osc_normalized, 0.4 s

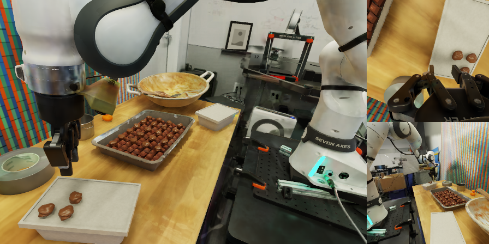R 535 440 123, 2 1 -100, -60 80 0, 38. Camera 194 665 417, 34 -83 -44, -90 -42 11

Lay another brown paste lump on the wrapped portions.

[-0.103, 0.286, 0.002, 0.000, -0.003, -0.002, 0.10]
